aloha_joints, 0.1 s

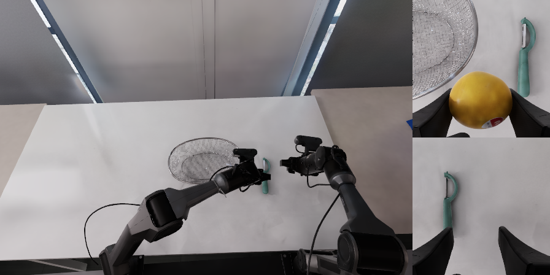R joints -3 79 -53 7 50 -3, 297 -305 151, 33 5 -94, -12 -99 -9, 53. L joints -66 124 -108 17 63 -66, 288 -121 109, 37 -7 -93, -10 -99 4, 60. Camera -86 7 923, 56 1 -83, -1 -100 -2
[-1.144, 2.166, -1.879, 0.301, 1.095, -1.157, 0.60, -0.060, 1.383, -0.918, 0.129, 0.879, -0.046, 0.53]

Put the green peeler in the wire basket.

[-1.080, 2.082, -1.872, 0.147, 1.086, -0.940, 0.19, -0.001, 1.402, -0.919, 0.070, 0.868, 0.037, 0.52]
